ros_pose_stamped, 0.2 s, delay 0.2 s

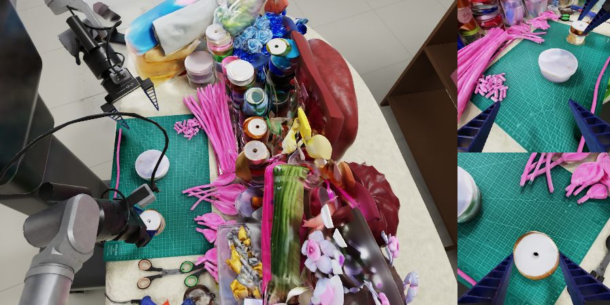R 222 -151 52, 35 24 -91, 57 -82 1, 66. L 200 161 80, 50 -71 -49, -82 -57 1, 102. Camera 435 -368 886, 2 44 -90, 100 -7 -2
right_pose: {position: {x: 0.2219, y: -0.1508, z: 0.0523}, orientation: {x: -0.931, y: -0.293, z: -0.208, w: 0.062}}
right_gripper: {position: 0.0658}
left_pose: {position: {x: 0.2005, y: 0.1613, z: 0.0799}, orientation: {x: 0.767, y: -0.398, z: 0.445, w: 0.235}}
left_gripper: {position: 0.1019}

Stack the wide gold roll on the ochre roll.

right_pose: {position: {x: 0.2209, y: -0.1512, z: 0.0525}, orientation: {x: -0.931, y: -0.293, z: -0.208, w: 0.062}}
right_gripper: {position: 0.0819}
left_pose: {position: {x: 0.2003, y: 0.1614, z: 0.0797}, orientation: {x: 0.767, y: -0.399, z: 0.445, w: 0.235}}
left_gripper: {position: 0.1034}
